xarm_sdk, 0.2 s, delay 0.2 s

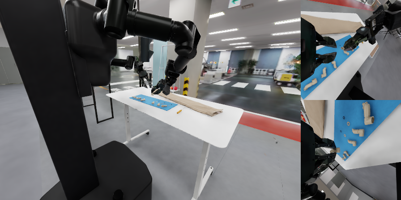R 411 -35 93, -5 78 -62, -70 42 58, 15. L 425 35 130, -6 -64 -77, -81 48 -33, 19. Camera -281 -703 361, 66 67 -33, 71 -70 0
right.set_servo_cartesian([410.8, -35.3, 93.3, 136.8, 31.7, -147.1])
right.set_gripper_position(135)
left.set_servo_cartesian([424.6, 35.3, 130.2, -156.5, -33.0, -133.9])
left.set_gripper_position(171)

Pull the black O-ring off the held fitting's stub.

right.set_servo_cartesian([413.5, -50.7, 81.5, 127.5, 36.4, -152.2])
right.set_gripper_position(0)
left.set_servo_cartesian([423.3, -17.1, 112.1, -156.1, -33.1, -134.7])
left.set_gripper_position(173)
